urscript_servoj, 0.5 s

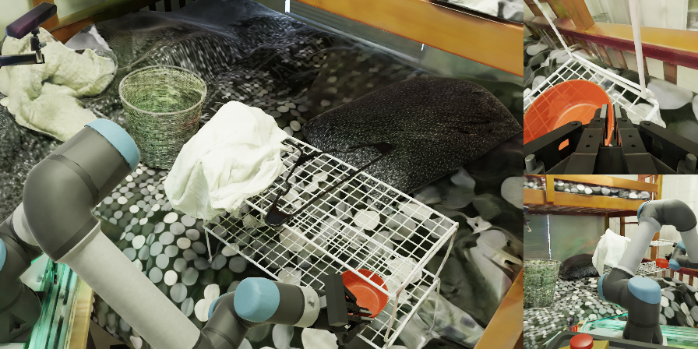R joints -206 -49 94 -182 -55 -4, 818 -89 232, 79 25 -56, 6 -94 -34, 6. Camera 614 -713 1168, -1 75 -66, 100 1 0
servoj([-3.5904, -0.8512, 1.6321, -3.1729, -0.9670, -0.0700])
rq_move(237)

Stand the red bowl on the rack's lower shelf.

servoj([-3.5880, -0.8503, 1.6302, -3.1750, -0.9662, -0.0682])
rq_move(159)
